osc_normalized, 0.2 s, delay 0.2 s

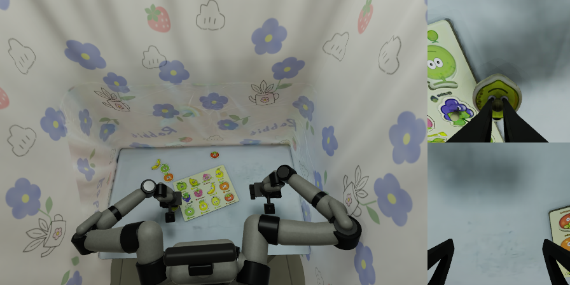R 304 -271 136, 1 0 -100, 1 100 0, 89. L 315 163 55, 0 0 -100, -2 100 0, 11. Camera -98 -44 1299, 52 -1 -85, -6 -100 -2

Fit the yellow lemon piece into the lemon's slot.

[0.000, 0.000, 0.000, 0.000, 0.000, 0.000, -0.98, 0.061, -0.307, 0.008, 0.000, -0.002, 0.159, 1.00]
